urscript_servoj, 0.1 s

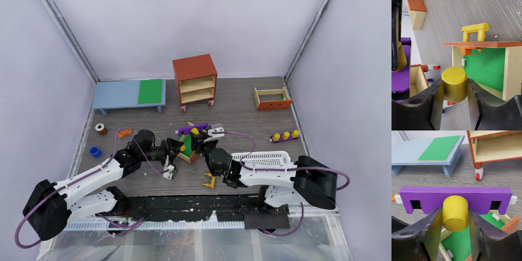R joints 66 73 27 45 46 15, 246 -22 209, 93 36 0, 35 -90 -25, 29. L joints -40 60 28 0 32 86, 211 44 152, 20 -88 -44, -46 31 -83, 29. Camera -164 -24 929, 51 0 -86, -1 -100 -1
servoj([1.1506, 1.2690, 0.4784, 0.7860, 0.7973, 0.2551]) # right
rq_move(173) # right
servoj([-0.7026, 1.0457, 0.4963, 0.0022, 0.5664, 1.5078]) # left
rq_move(174) # left

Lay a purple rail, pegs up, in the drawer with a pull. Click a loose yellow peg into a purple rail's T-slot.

rq_move(255) # right
servoj([-0.7008, 1.0502, 0.5043, 0.0382, 0.6254, 1.6477]) # left
rq_move(255) # left
